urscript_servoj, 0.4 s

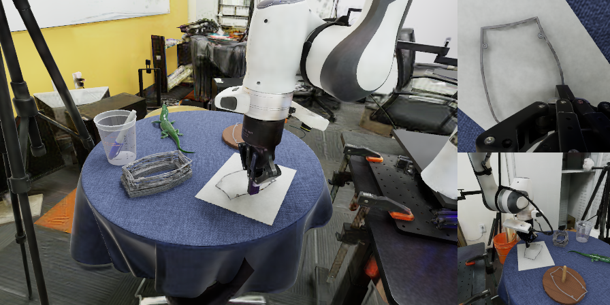R joints -15 23 22 -145 -30 165 -3, 433 108 27, 1 3 -100, -59 81 2, 2. Camera 413 556 378, 15 -84 -52, -98 -21 6
servoj([-0.2616, 0.4004, 0.3890, -2.5375, -0.5162, 2.8818, -0.0521])
rq_move(250)

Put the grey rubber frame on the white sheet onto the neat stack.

servoj([-0.3563, 0.3179, 0.5425, -2.3577, -0.3229, 2.6034, -0.2033])
rq_move(255)
